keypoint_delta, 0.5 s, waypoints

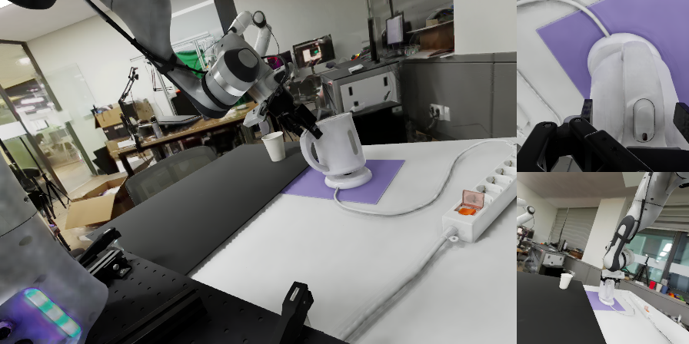R 95 219 744, 47 88 -2, -36 22 91, 79. Camera 379, -10 35 93, 96 28 0

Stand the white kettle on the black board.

R501503501475516565520486451
